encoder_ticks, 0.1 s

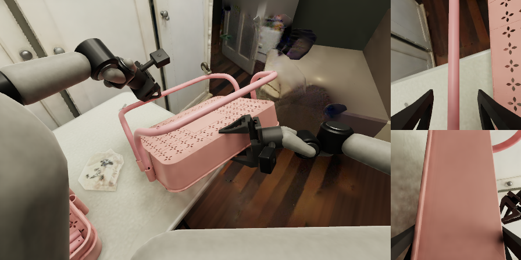R joints -15 65 -35 -122 -29 -45 -15, 392 -19 148, 9 96 -26, 34 22 92, 74. L joints -53 59 -50 -106 35 39 -22, 604 191 179, 57 -31 -76, -76 -56 -34, 48. Torso joints 484. Base. Camera 65 58 530, 71 0 -71, -1 -100 -2
1882,2783,1654,656,1724,1541,1881,74,1441,2716,1484,840,2446,2487,1802,48,484,0,0,2048

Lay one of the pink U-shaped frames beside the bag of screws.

1882,2783,1654,655,1724,1541,1881,33,1441,2714,1484,843,2444,2487,1801,50,484,0,0,2048
